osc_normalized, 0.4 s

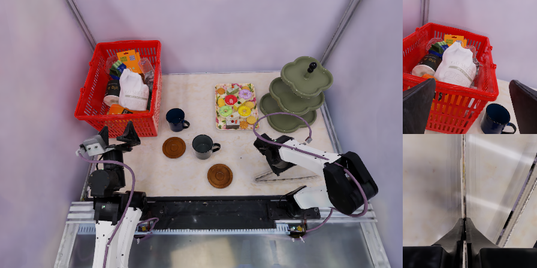R 171 -279 32, 18 -52 -83, -94 -33 1, 3. L 206 323 345, 94 15 31, 7 -97 25, 86. Camera -170 27 954, 49 3 -87, 0 -100 -4

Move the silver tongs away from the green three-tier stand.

[-0.008, -0.005, -0.004, -0.006, 0.011, 0.003, 1.00, 0.000, 0.000, 0.000, 0.000, 0.000, 0.000, -1.00]
